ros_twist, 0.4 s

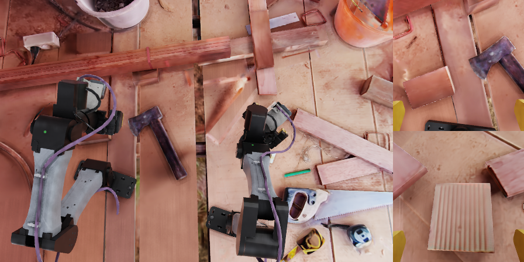R 355 -219 64, 67 -29 -68, -45 -89 -7, 93. L 168 255 217, 40 5 -91, 14 -99 0, 93. Camera 32 -79 1097, 20 7 -98, 32 -95 0

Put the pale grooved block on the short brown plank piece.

right_twist: {linear: {x: 0.028, y: -0.010, z: -0.074}, angular: {x: -0.05, y: 0.21, z: -0.05}}
right_gripper: {position: 0.093}
left_twist: {linear: {x: 0.000, y: 0.000, z: 0.000}, angular: {x: 0.00, y: 0.00, z: 0.00}}
left_gripper: {position: 0.093}
